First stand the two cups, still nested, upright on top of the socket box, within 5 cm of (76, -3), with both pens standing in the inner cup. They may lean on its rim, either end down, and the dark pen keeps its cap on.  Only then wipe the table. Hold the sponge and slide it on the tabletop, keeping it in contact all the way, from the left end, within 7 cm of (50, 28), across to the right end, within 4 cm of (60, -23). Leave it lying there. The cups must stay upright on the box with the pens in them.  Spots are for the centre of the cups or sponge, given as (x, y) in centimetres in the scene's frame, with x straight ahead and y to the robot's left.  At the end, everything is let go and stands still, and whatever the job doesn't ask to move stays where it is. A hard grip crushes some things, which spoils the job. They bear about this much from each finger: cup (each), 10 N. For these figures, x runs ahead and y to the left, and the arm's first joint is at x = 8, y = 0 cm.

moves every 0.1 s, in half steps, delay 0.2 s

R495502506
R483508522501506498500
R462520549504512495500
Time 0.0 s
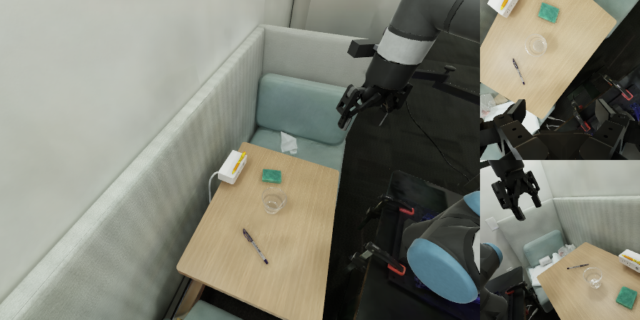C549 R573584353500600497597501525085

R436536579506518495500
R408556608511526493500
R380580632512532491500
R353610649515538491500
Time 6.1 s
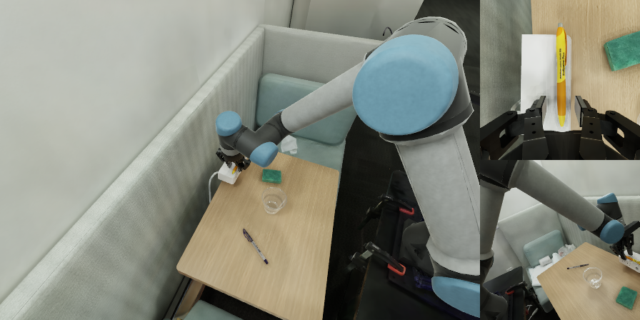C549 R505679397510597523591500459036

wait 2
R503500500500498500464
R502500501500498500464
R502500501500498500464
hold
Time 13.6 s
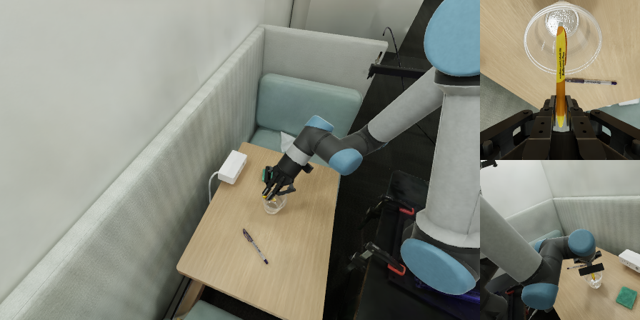C549 R532670359453580463562500421011

R503516500
R503514500
R503514500
R503514500
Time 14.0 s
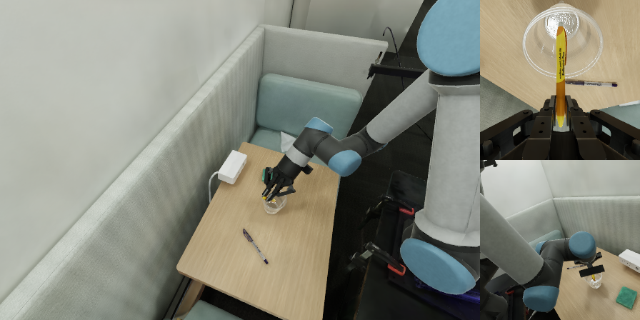C549 R533672359453580463562500421011

R501514498
R501514498
R501512498
R501512498
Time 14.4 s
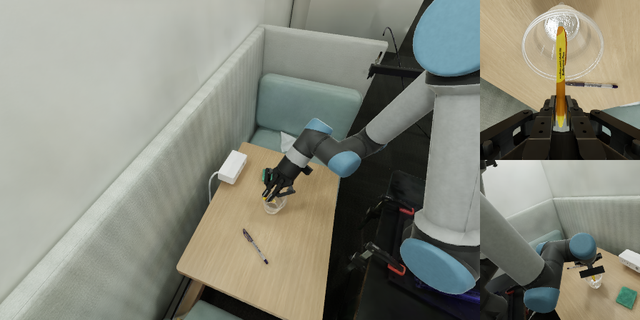C549 R533673359453580463562500421011

R501512498
R501514498
R501514498
R503512500
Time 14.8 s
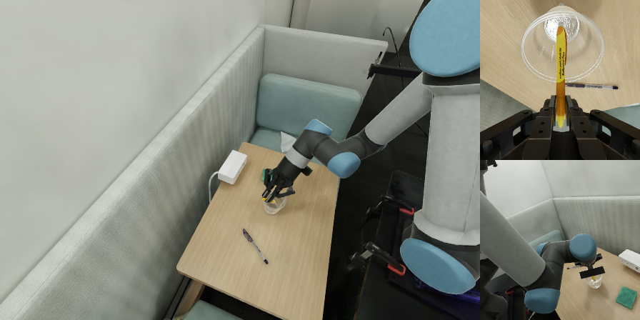C549 R533674359453580463562500421011

R502510501
R502508501
R500506500
R500506500
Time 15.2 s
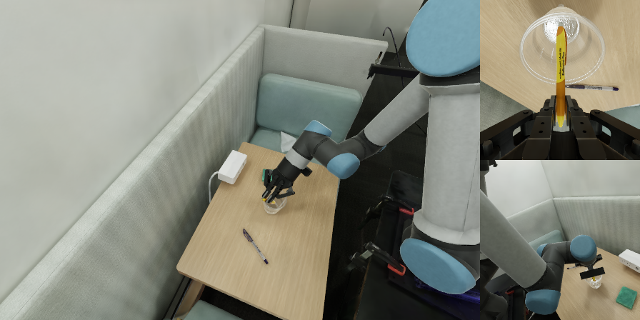C549 R533675358453580463562500421011

R500504500
hold
hold
hold
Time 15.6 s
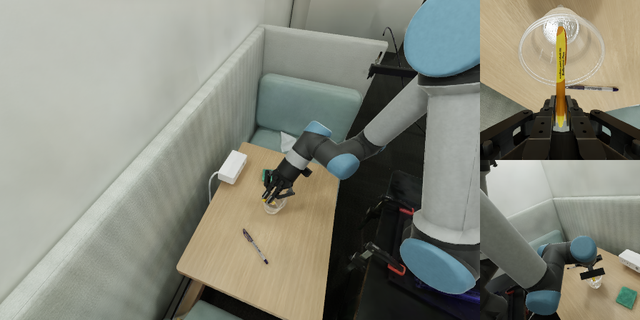C549 R533675358453580463562500421011

hold
hold
R500498500500500500519
R500498500500500500519
R500498500500500500519
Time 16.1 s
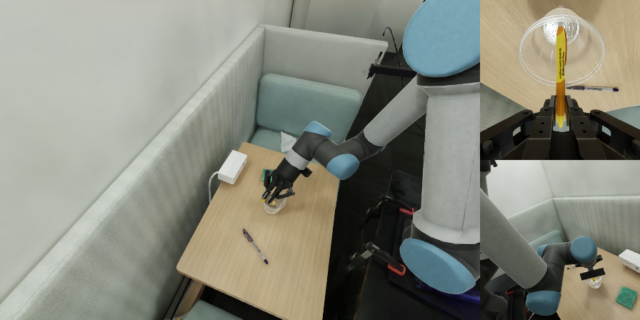C549 R533676358453580463562500421011

R502498501500500500519
R505488504506492499517
R506478505511482499500
R509468505517472498500
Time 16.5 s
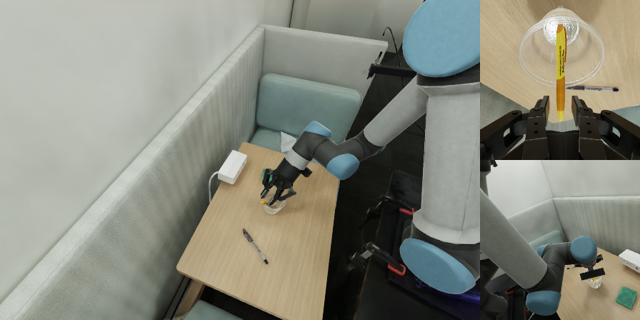C549 R533675359453580463562500422030

R512460504522464497500
R511460493526456495500
R508462483529452495500
R506470476528456494500
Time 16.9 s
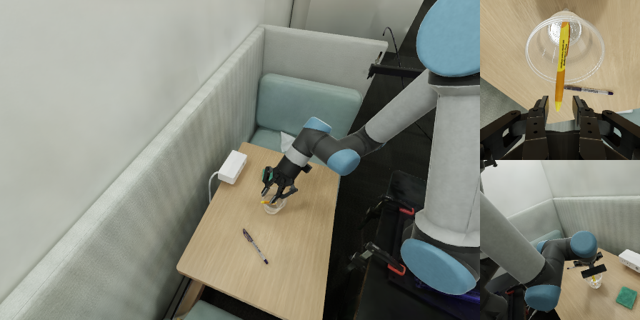C549 R534672359458583463571505429031

R501478473524462496500
R501486473521468496500
R498490476515474497500
R497494478514478498500
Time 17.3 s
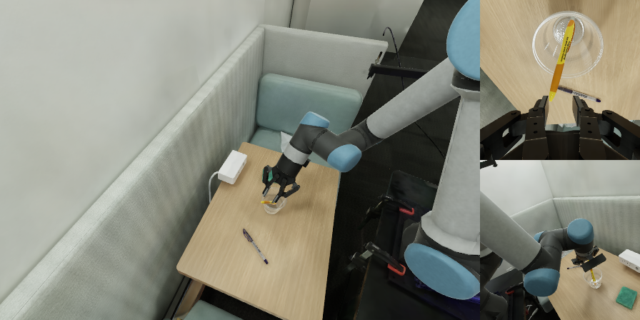C549 R535669356466588466582510444031

R499496479511482499500
R498496480510484497500
R499498482508486499500
R499498482508488499500
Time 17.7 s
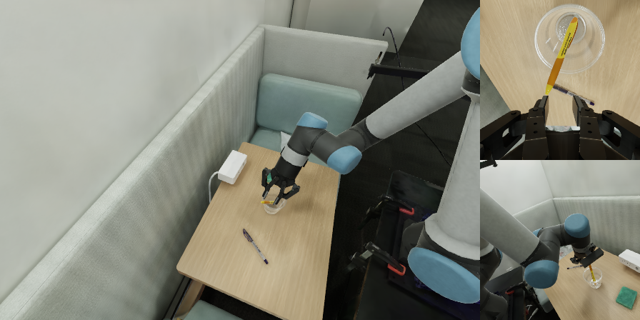C549 R535668354470590468587512452031

R499498484508488499500
R500498487507490498500
R500498487506492499500
R500498487506492499500
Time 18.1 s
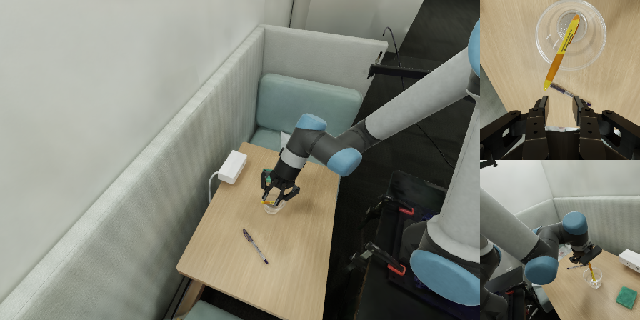C549 R534668352472591469589513456031

R499498489506492499500
R500498490506492499500
R500498490506492499500
R500498490506492499500
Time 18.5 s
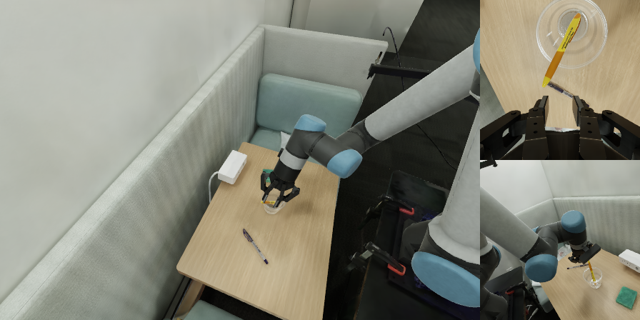C549 R534668351473591470590514459031

R500498490504494498500
R500500490504494498500
R500500490504494498500
R500500490506492499500
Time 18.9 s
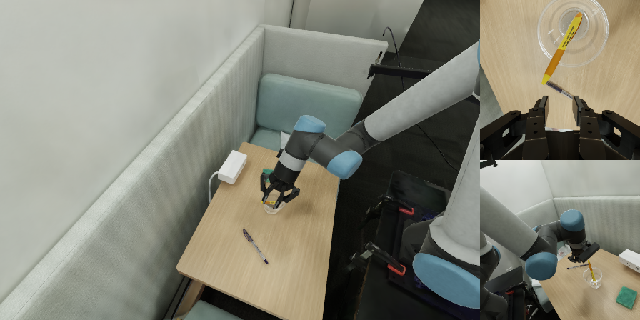C549 R534668350474592471591514462031

R500498490506492499500
R500498490506494499500
R501498493503496500500
R501498493
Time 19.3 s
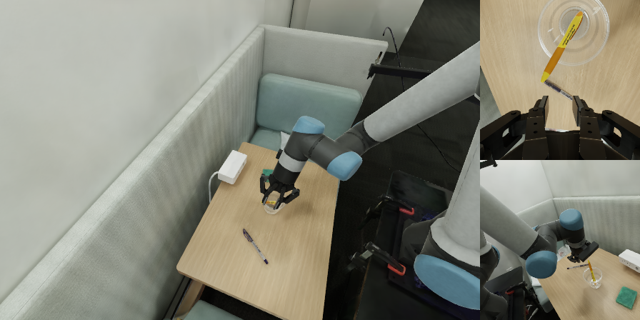C549 R534668349475593472593514465031

R501498496
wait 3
R499508489504492498500
R493530467515474497500
R488558435532448492500
R482586400547420488500
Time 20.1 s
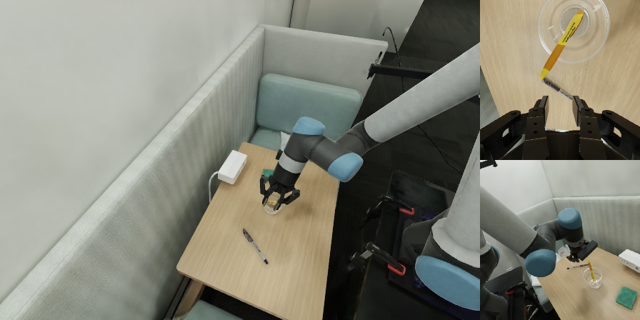C549 R534668348476593473594514468031

R481604371561398487500
R482610354569384486500
R485604349570382488500
R491588361564392489500
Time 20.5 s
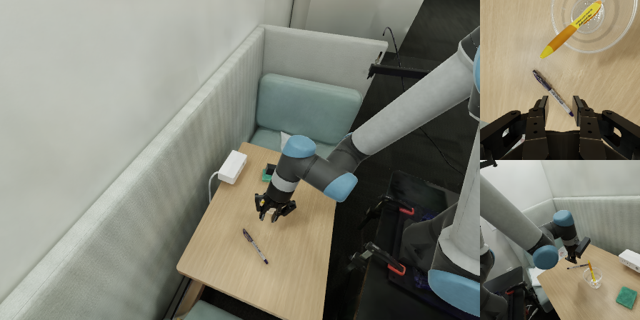C549 R532678335488598486599513504031

R495566389551416494500
R499544426534444496500
R502528456520466498500
R503518477510482497500
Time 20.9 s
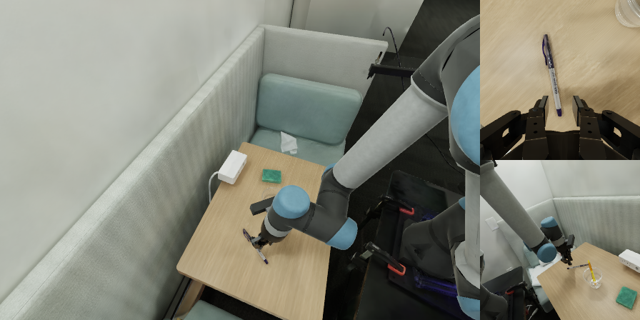C549 R530687320493599508589503546031

R503512490504492498500
R502510494
R502508497
R501506498
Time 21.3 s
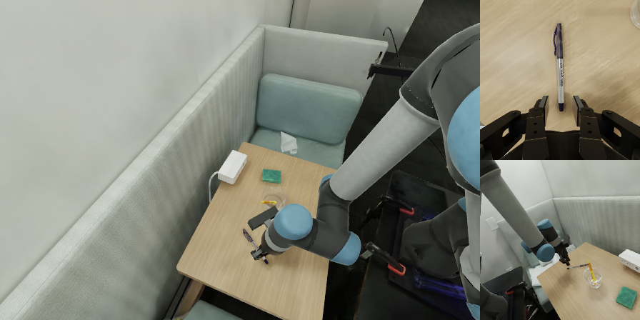C549 R530688317492599512585500553031

R500504500
hold
hold
hold
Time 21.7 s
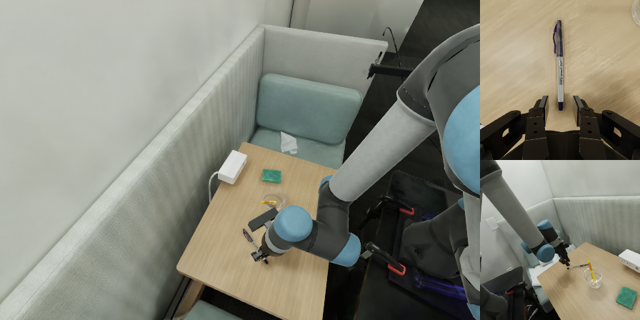C549 R531689317493599512585500553031

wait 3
R500508503
R499514502
R499520502
R499522502
R499524502
R499524502500498500500
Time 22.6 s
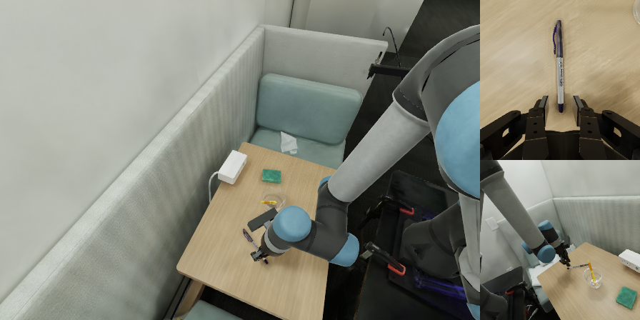C549 R530691317493599512585500553031

R499522502
R499520502
R499518502
R499518502
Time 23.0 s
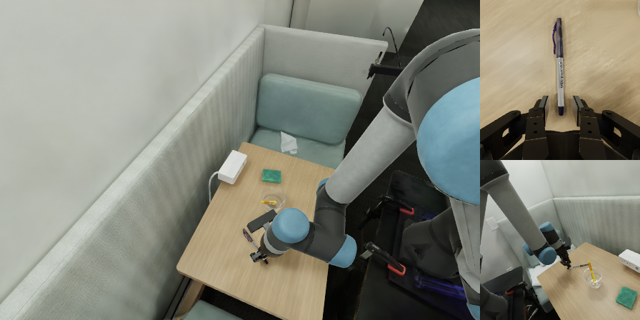C549 R530694318493599511585500553031

R500516500
R500516500
R500514500
R500512500
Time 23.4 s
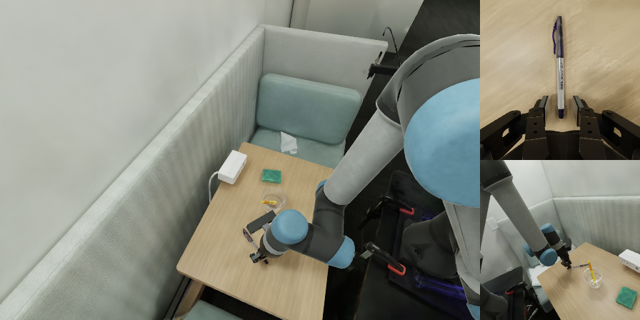C549 R530695318493599511585500553031

R500510500
R500510500500498500500
R500508500
R500510500
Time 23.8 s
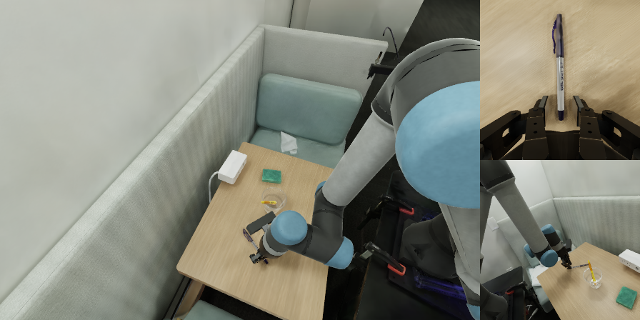C549 R530697318493599511585500553031

R500510500
R499510502
R499510502
R499508502
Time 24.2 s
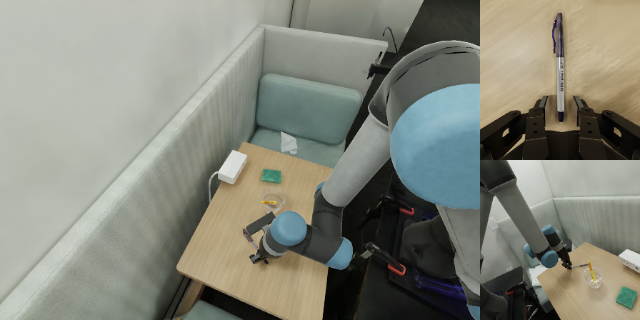C549 R530698318493599511584500554031

R500508500
R500508500
R500508500
R500506500
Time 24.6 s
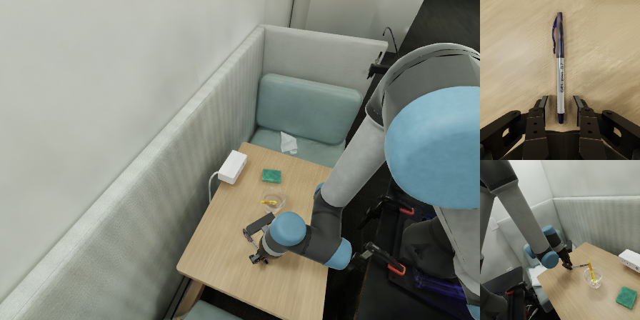C549 R530699318493599511584500554031

R500504500
hold
hold
hold
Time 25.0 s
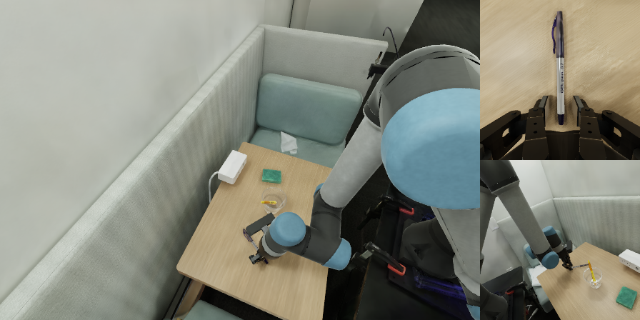C549 R530699318493599511584500554031

R500502500500498500469
R500500500500498500469
R500500500500498500469
hold
R500500500500500500477
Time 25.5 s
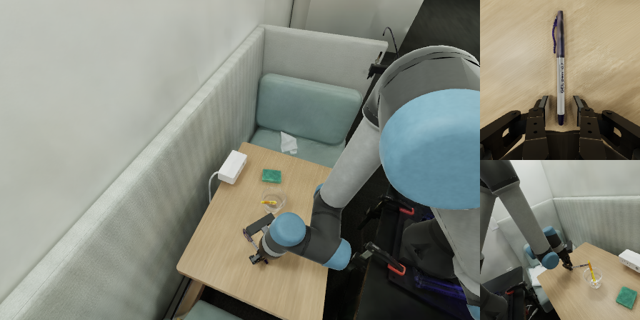C549 R530699318493599511584500554023

R500500500500500500492
R500500500500500500491
R500500500500500500491
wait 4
R500488497
R499478494
R501466493
R499458492
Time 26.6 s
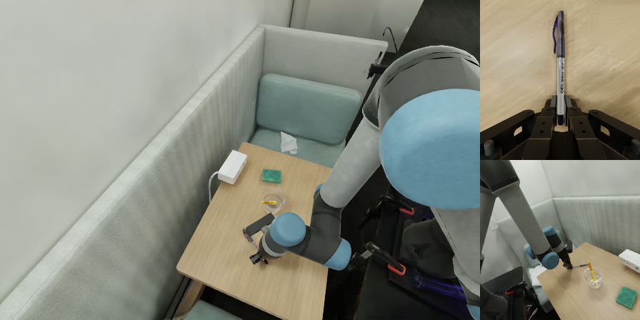C549 R530699318493599511584500555009

R497452490498500499491
R497450490497502498491
R497448490494502498491
R499448489492502497491
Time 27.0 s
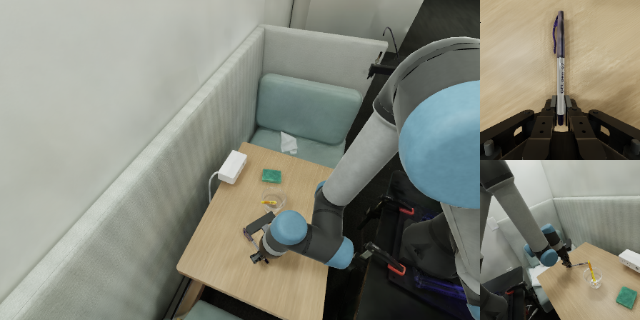C549 R530695317493599511584500555009

R499448489491502495491
R499448489489502494491
R497448490489502494491
R497448490489502494491
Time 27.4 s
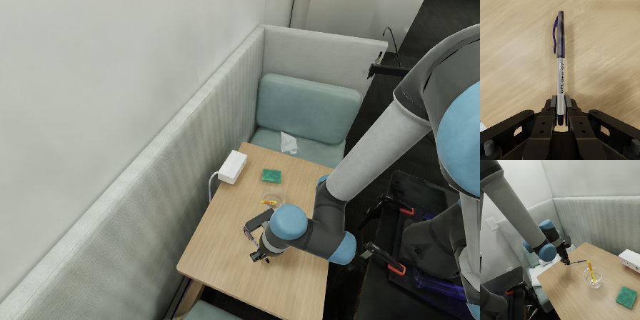C549 R530689316495600508584500554009

R496448492489502494491
R496446492489502494491
R496446492489502494491
R496446492488502496491
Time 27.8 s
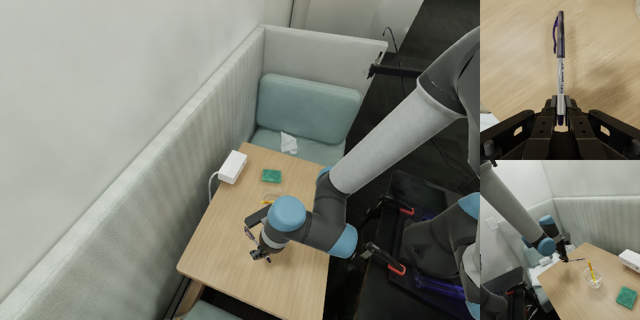C549 R530683315499600502585500553009

R496446492488502496491
R496446492488502496491
R495446494489502494491
R496446495489502494491
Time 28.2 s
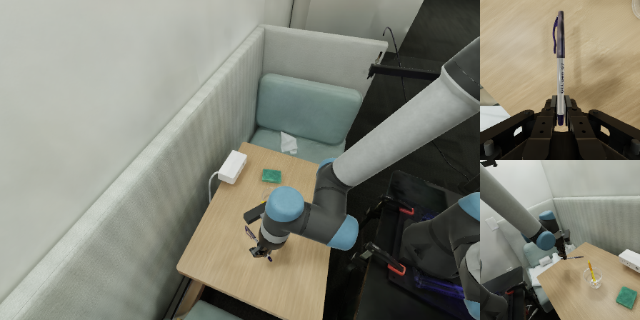C549 R530678314501600498585501553009

R498446496488502493491
R500446500488502493491
R504448505485502493491
R505448509483502492491
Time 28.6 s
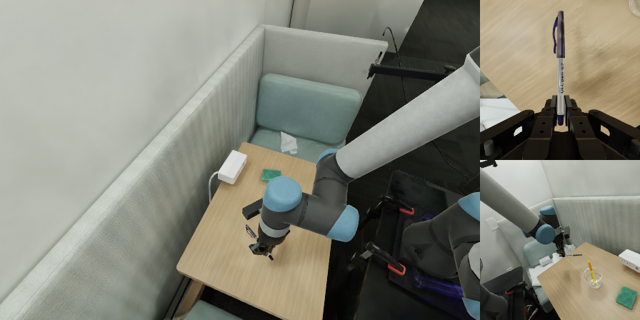C549 R530672313504600493585500552009

R511452516482502491491
R512454520480502490491
R516460525480502490491
R518464529480502490491
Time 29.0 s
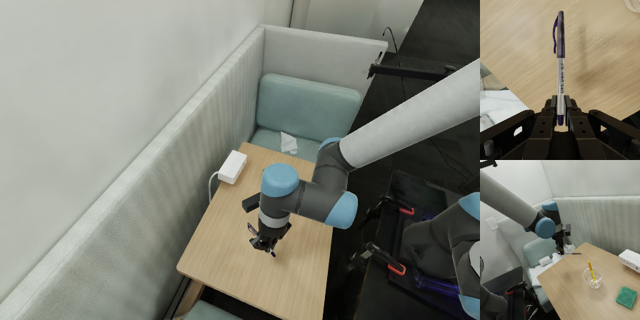C549 R531667314508599486586501551009

R521470532480502490491
R523474536480504490491
R523476536480504490491
R523478538480504490491
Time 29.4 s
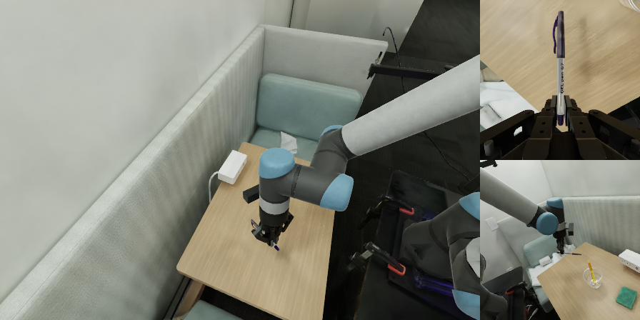C549 R533664317512597477586501550009

R523480538482502491491
R523480538482502491491
R523480538482502491491
R523482538482502491491
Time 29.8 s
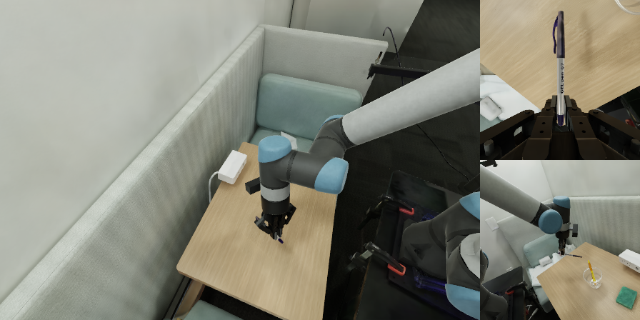C549 R536662322516594469587501549009

R523482538480504490491
R523484538480504490491
R523484538480504490491
R526486538480502490491
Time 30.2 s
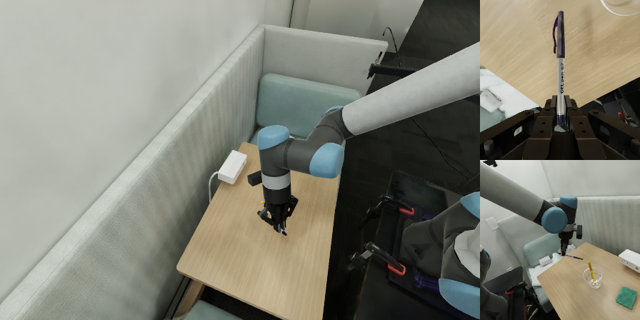C549 R539660326520590462588501548009

R526486538480502490491
R525486537480502490491
R519488528486502492491
R518490526486502492491
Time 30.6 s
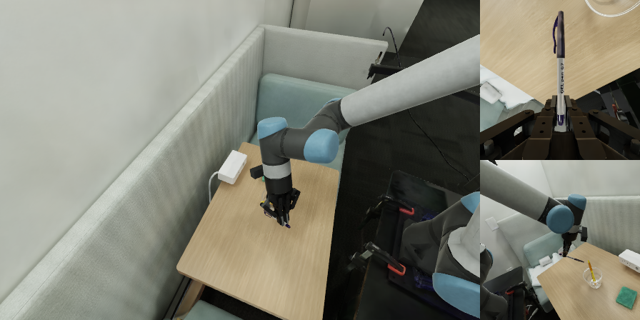C549 R542658331523586455588501547009

R516490525488502493491
R517492524488502493491
R517492524488502493491
R516492522488502493491
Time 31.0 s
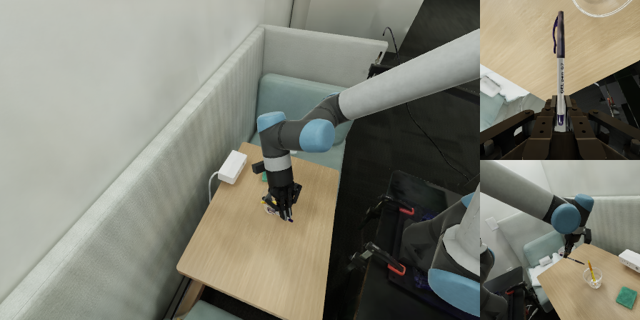C549 R544657334525583450589501546009

R514492521489502494491
R512492520489502494491
R512494517491500495491
R511494516491500495491
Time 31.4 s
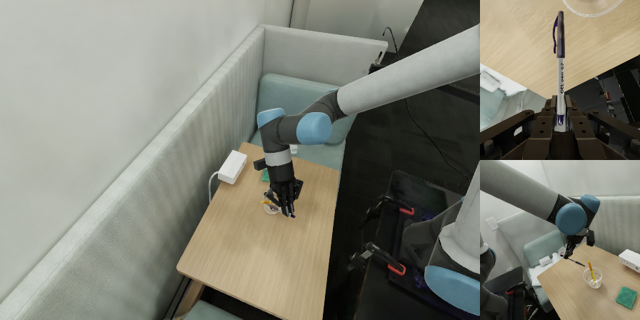C549 R546656337527579445589501545009

R509494515492500497491
R509496515494500495491
R510496513494500495491
R509496512495500496491
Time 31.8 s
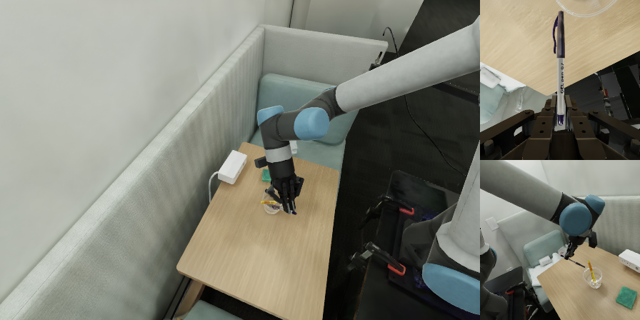C549 R547656339528577443589501545009

R508496509
R507496508495500496491
R507496508
R507498508
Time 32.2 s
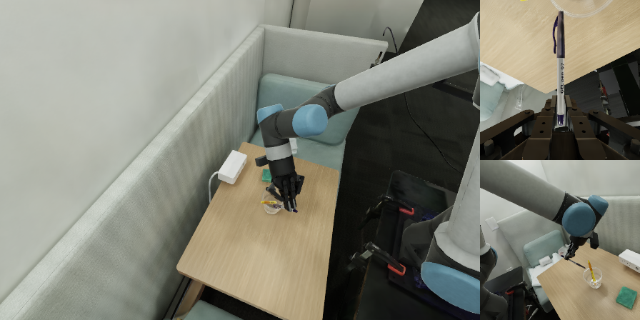C549 R548655340529576441590501544009

R507498508497500498491
R507498508
R507498508497500498491
R505496509
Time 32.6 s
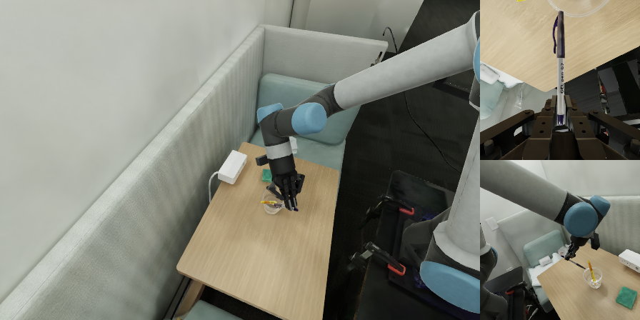C549 R549655341529574440590500544009

R505496509497500498491
R504496508
R505498506495500496491
R505498506
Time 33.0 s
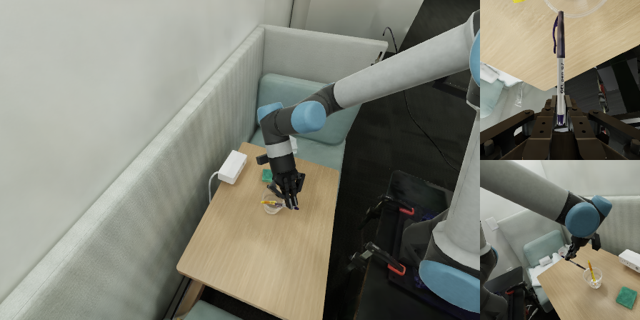C549 R549655342530574439590500544009

R505498506
R505498504
R503498502
hold
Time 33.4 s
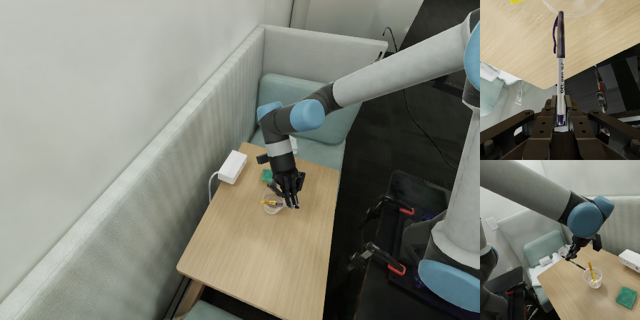C549 R549654342530572438590500544009

hold
hold
R498506509492500497491
R494510518485500493491
R489516524479500491491
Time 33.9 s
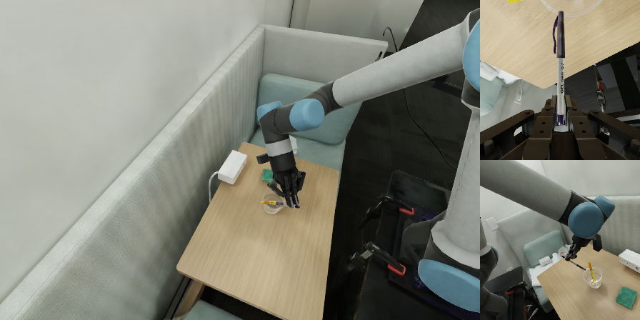C549 R550654343531571437590500544009

R485518529476500489491
R484522531474500488491
R484524531474502488491
R484528528476502489491
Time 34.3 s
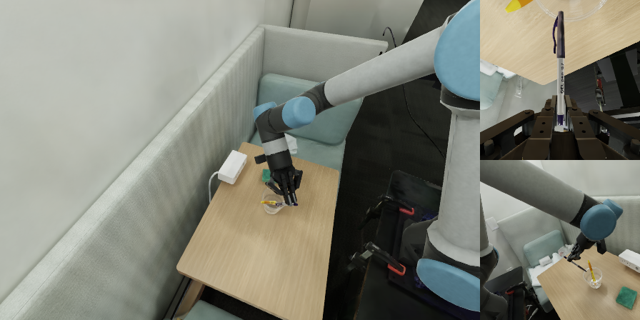C549 R549656346534565432590500544009

R485530526479502491491
R488524519485500493491
R489524517489500494491
R492524514492500497491
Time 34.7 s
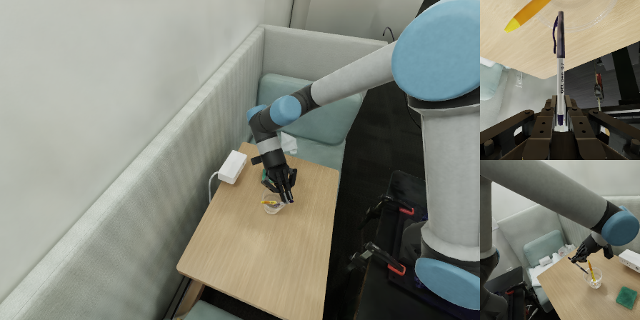C549 R547659349536556426590500544009

R493524512494500498491
R494524511
R494524511
R494522508
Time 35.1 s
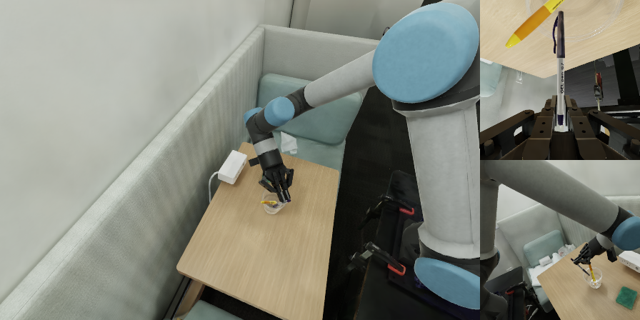C549 R546662351537553424590500544009

R494522508
R495520506
R495520506
R495518506
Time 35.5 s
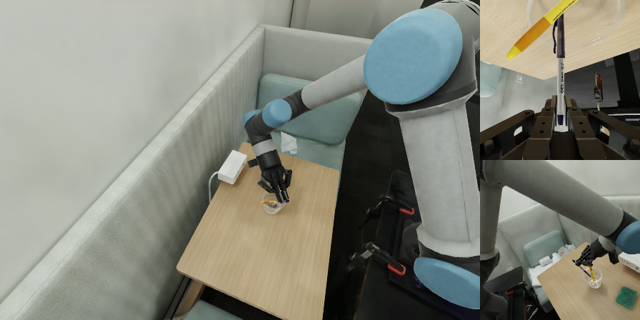C549 R545665352537553424590500544009

R496516505
R496514505
R496514505
R496512505
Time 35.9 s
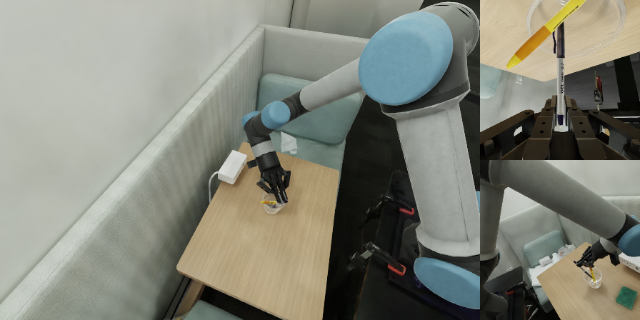C549 R545666352537553424590500544009

R498510503
R498510503
R498510503
R498510503
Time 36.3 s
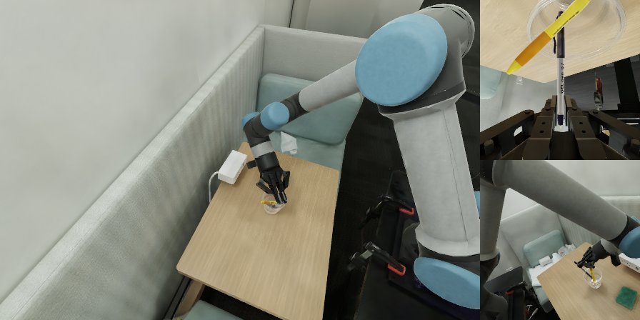C549 R545668353537553424590500544009

R498510503
R498510503
R498510503
R498510503
